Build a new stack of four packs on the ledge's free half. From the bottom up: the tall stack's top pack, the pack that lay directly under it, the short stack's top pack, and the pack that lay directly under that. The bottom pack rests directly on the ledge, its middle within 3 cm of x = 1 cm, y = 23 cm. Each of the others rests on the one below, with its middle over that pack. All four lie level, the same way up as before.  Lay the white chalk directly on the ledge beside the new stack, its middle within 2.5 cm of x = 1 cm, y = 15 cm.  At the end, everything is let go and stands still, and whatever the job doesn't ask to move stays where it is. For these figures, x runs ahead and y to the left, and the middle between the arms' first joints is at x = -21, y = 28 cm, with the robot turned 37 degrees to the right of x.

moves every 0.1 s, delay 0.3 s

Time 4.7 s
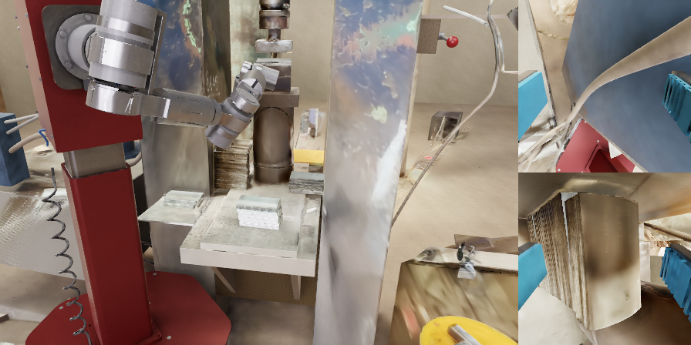C522 R474597561481577561522443579074e488547451 L388526602548583528584465459074e338509620

R500508503
R500508503
R500507503
R500506503
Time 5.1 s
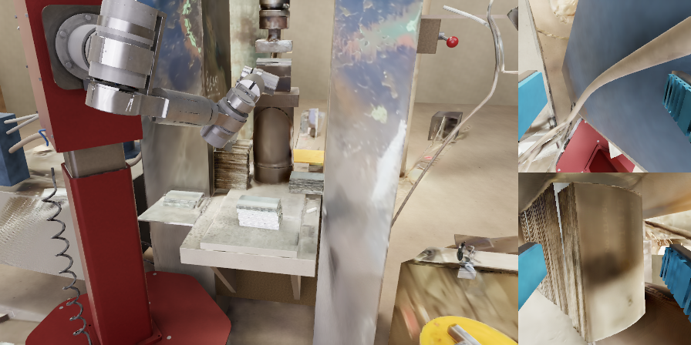C522 R475601563481577561522443579074e486548453 L388526602548583528584465459074e338509620

R500506503
R500505502500501500500
R500504502
R500504502
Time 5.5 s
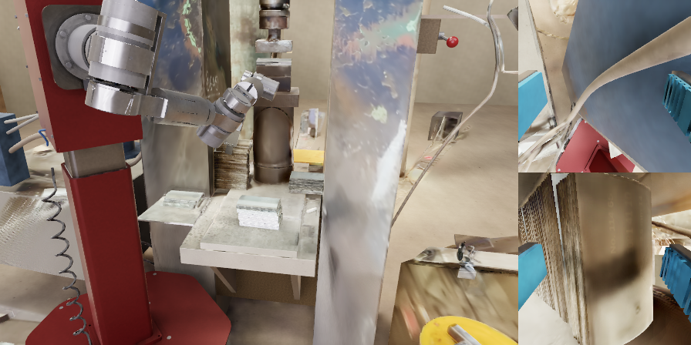C522 R475604564482577561522443579074e484548454 L388526602548583528584465459074e338509620

R500504502
R500503501
R500503500
R500503500
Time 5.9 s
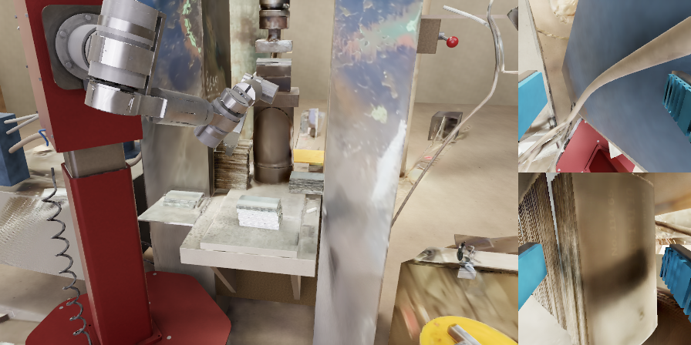C522 R475605565482577561523443579074e483548455 L388526602548583528584465459074e338509620

R500504499
R500504499
R500503499
R500502499
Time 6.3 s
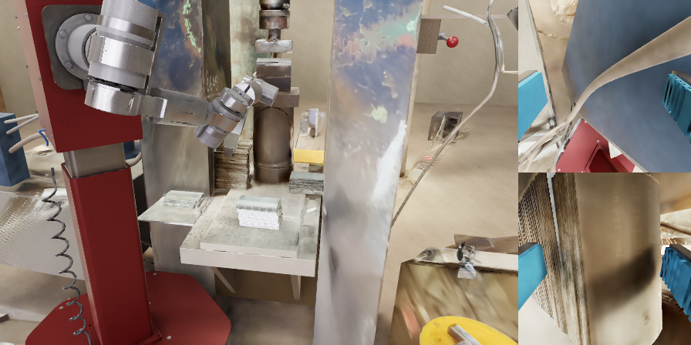C522 R475607565482577561523443579074e483548455 L388526602548583528584465459074e338509620

R500503499
R500504499
R499504499
R499503499
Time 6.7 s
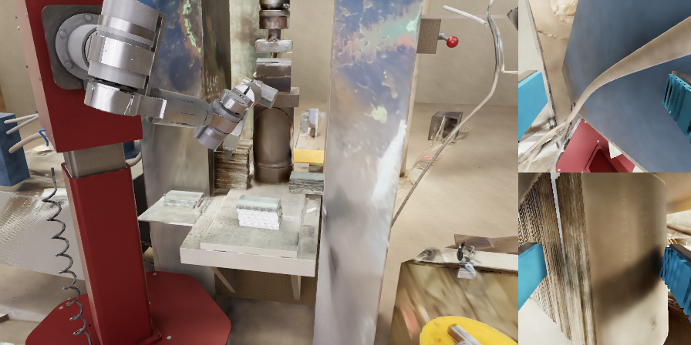C522 R474607565481577561523443579074e482549455 L388526602548583528584465459074e338509620

hold
hold
hold
hold
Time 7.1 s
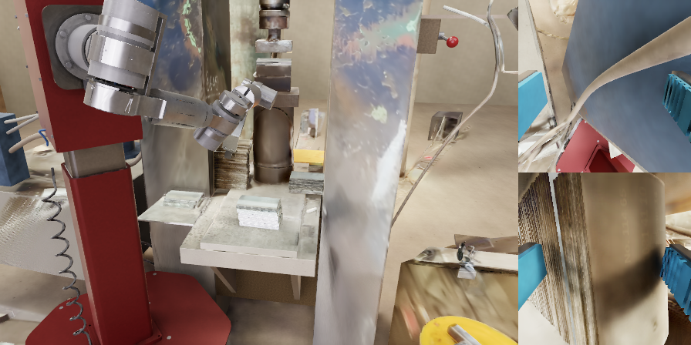C522 R474608566481576562523442578075e483550454 L388526602548583528584465459074e338509620

R500501497501500500495
R499501494502500500495
R500502492502500500492
R500501493502500500493
R500501493502501500491
R500502492502501499493
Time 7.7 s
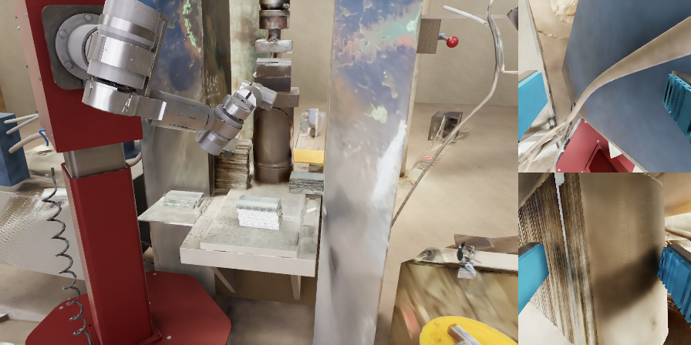C522 R474607564481574564522440577070e484552452 L388526602548583528584465459074e338509620

R500502492503500499492
R500503492502500500494
R501503494
R501503496500500500500
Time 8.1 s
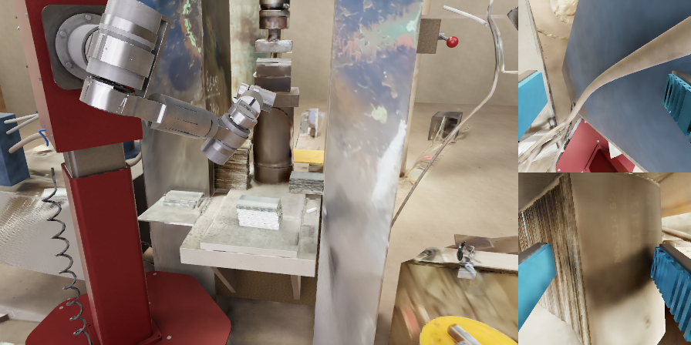C522 R473607562482572567522436574061e488555447 L388526602548583528584465459074e338509620

R501496500
R501490503
R501493504499501500509
R501496504498500500510
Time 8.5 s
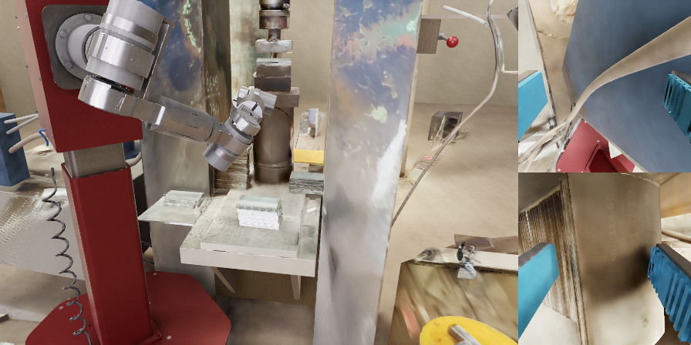C522 R473607560482570569522435573058e489557444 L388526602548583528584465459074e338509620

R500498503497500500500
R500498503
R499499503498500501500
R500499503498500501507
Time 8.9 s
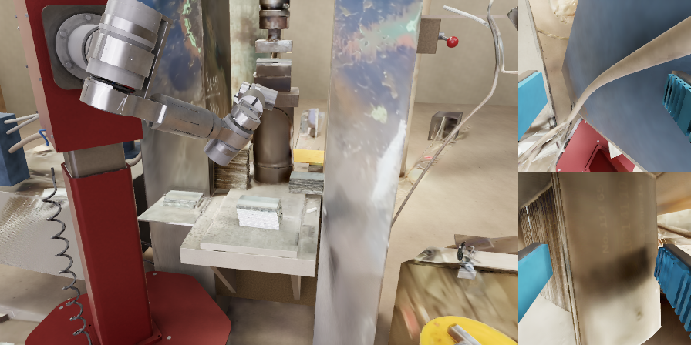C522 R474606561483573566523437575067e489555446 L388526602548583528584465459074e338509620

R500498503498500500507
R500499503
R500499503498500500500
R500499503
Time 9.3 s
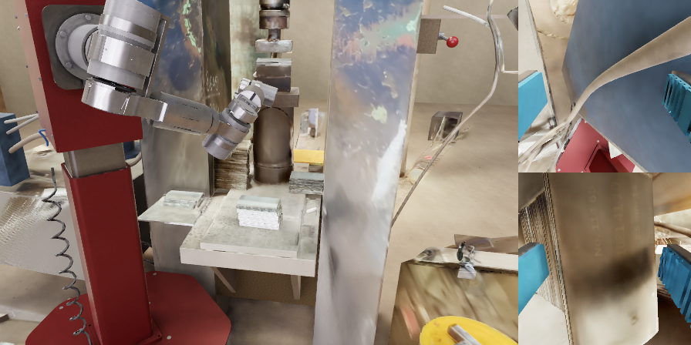C522 R475606562483575564523440577072e487552449 L388526602548583528584465459074e338509620

R500498504498499501500
R500499502
R499498501
hold
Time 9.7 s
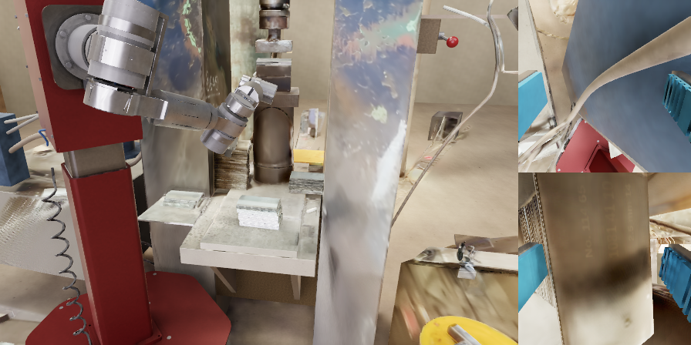C522 R475605563482577562523442578073e486550452 L388526602548583528584465459074e338509620

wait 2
R500502502
R500504503
R500504503
R500504502
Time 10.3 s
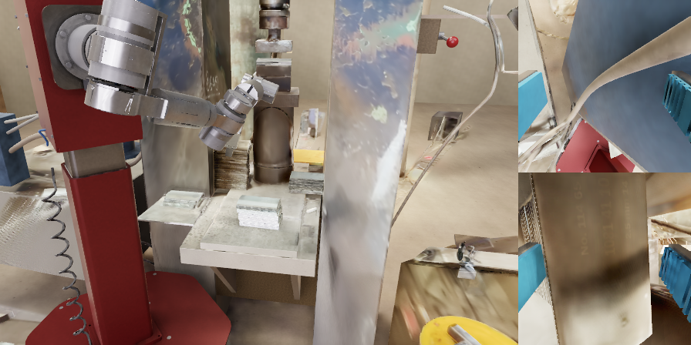C522 R475605563482577561523443579073e485549453 L388526602548583528584465459074e338509620

R500503502
R500503502
R500503502
R500502502
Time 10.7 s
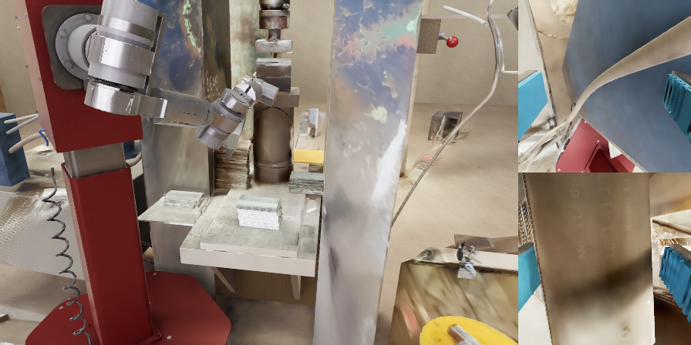C522 R475607564482577561523443579073e483548454 L388526602548583528584465459074e338509620

R500501500
R499501497499499502500
R499501496498498502500
R500501498499498502500
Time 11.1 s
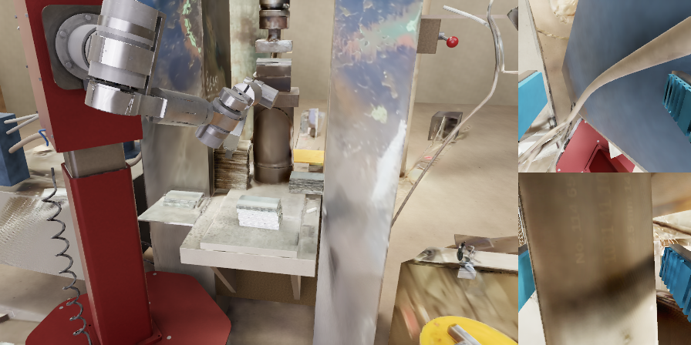C522 R475608565481577561523443579074e482548455 L388526602548583528584465459074e338509620

R500500498499498502495
R500500496499498502495
R500500496499498501500
R500500497499498501500
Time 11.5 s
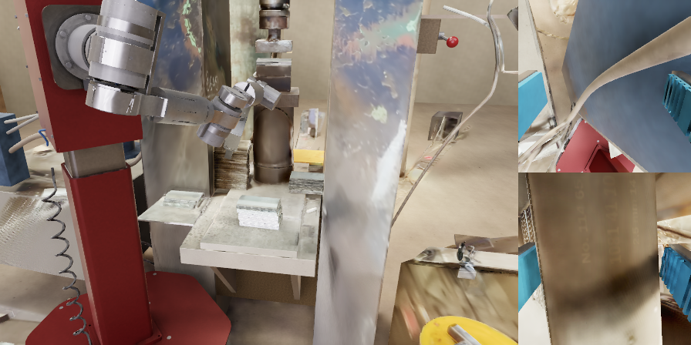C522 R474608564477577559523445580072e482547456 L388526602548583528584465459074e338509620

R500500498
R500500499499500501460
R500500500500500500460
R500499501500500500460
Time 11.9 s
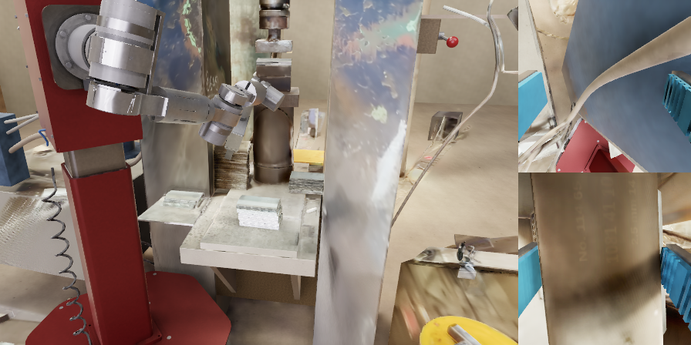C522 R474608563474578557521447582070e483546456 L388526602548583528584465459074e338509620

R500500500500500500460
R500500500500500500460
hold
hold
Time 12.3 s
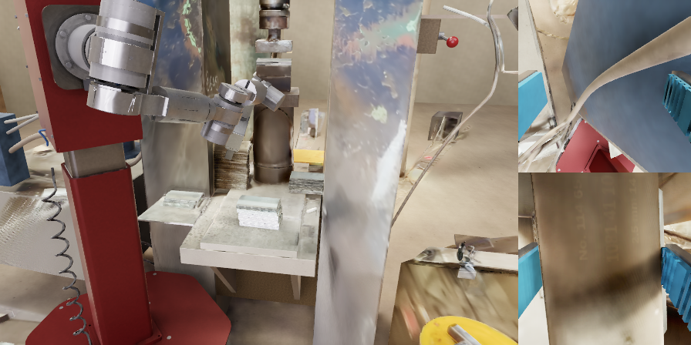C522 R474608562474578557521447582069e483545456 L388526602548583528584465459074e338509620

hold
hold
R505491493
R510482486
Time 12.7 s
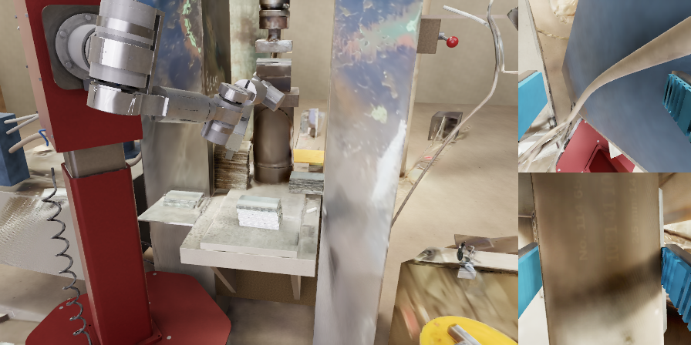C522 R474608562474578557521447582069e484545456 L388526602548583528584465459074e338509620

R504474472496501501490
R493468460492501501490
R491466456492501500490
R491467456492501501490
R490467456491501501490
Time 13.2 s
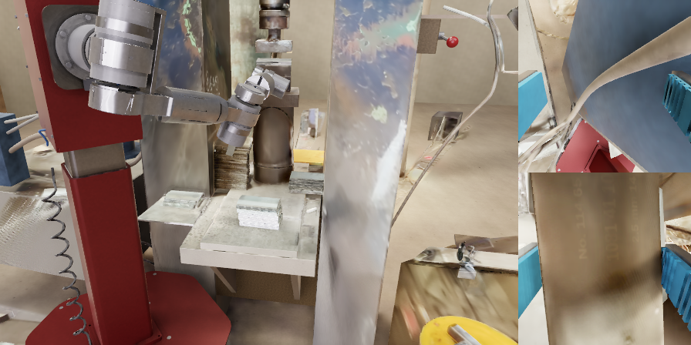C522 R475601553474581552522452585069e493544450 L388526602548583528584465459074e338509620

R490466457491501501490
R495481476496500500490
R498495494
hold
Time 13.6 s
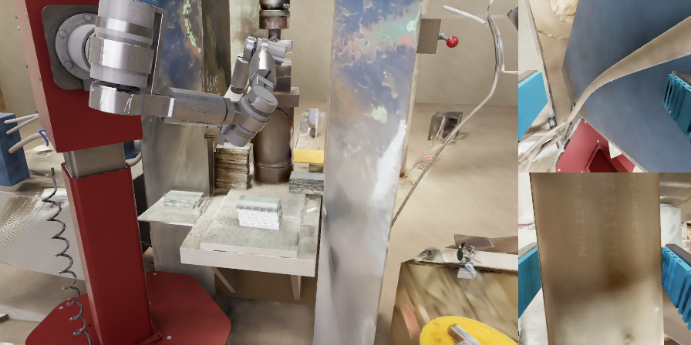C522 R471587534474587542525465590069e498545445 L388526602548583528584465459074e338509620

hold
hold
R497503501499500501490e499500501
R488515503498500501490e495502503
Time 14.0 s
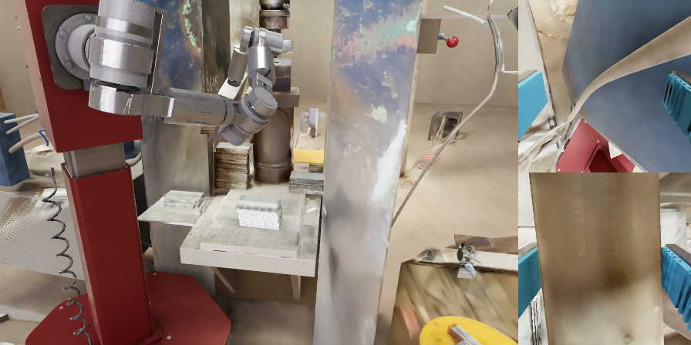C522 R470583530474588540525466591069e497546445 L388526602548583528584465459074e338509620

R476530504496501500490e491506505
R465543502494501500490e487509507
R457554499493500501490e483511507
R452560496493500501490e481512508
R449563491493501501490e479513508
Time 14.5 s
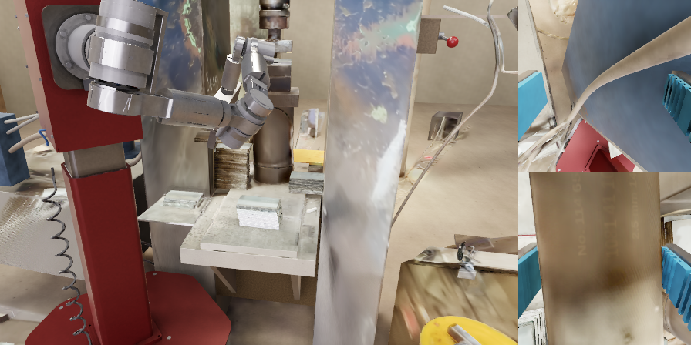C522 R463593531474589536526470592069e495548446 L388526602548583528584465459074e338509620

R448563487493501501490e477513508
R450559483494500500490e477512508
R456552481495500500490e479510506
R464543482495500500490e481509505
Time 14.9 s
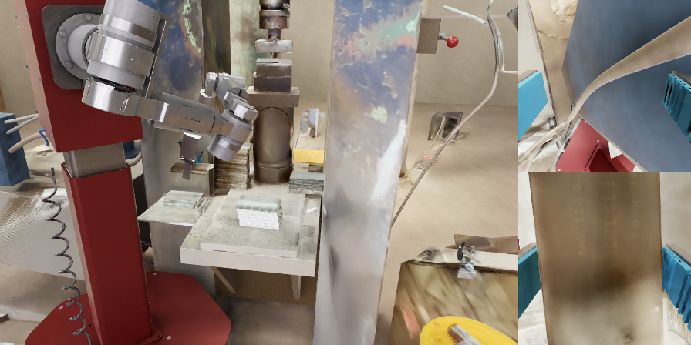C522 R443618529473592527528480594069e487553449 L388526602548583528584465459074e338509620

R473532486497500500490e485507504
R483518491e492504502
R494507496e497501501
hold
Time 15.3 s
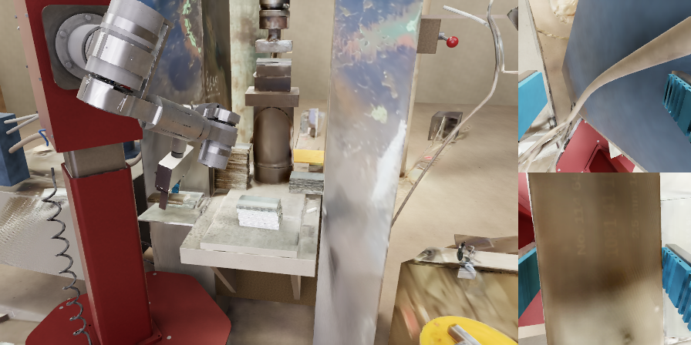C522 R426639522473594521528487595069e479557451 L388526602548583528584465459074e338509620

hold
hold
hold
R500501500
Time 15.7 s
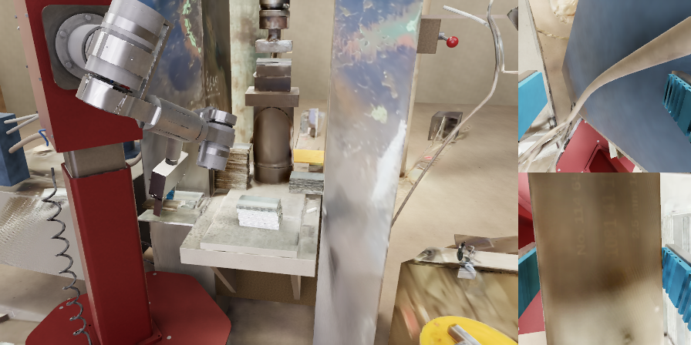C522 R423642520473594520528488595069e477558452 L388526602548583528584465459074e338509620

R500503500
R500503500
R500504500
R500504500e494508497
R499504500e493508497
R499503500
R499503499
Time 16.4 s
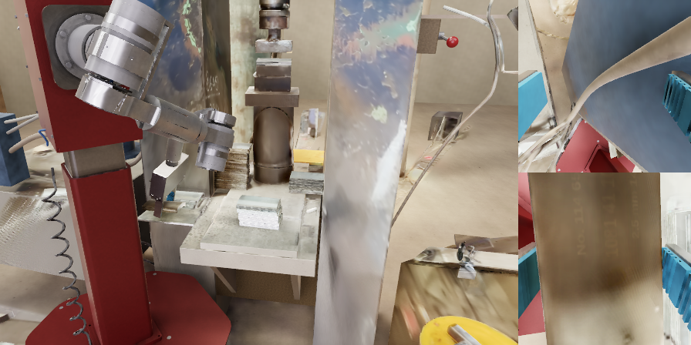C522 R424643520473594520529488595069e477558451 L388526602548583528584465459074e338509620

R500503500
R500503500
R500503500
R500503500
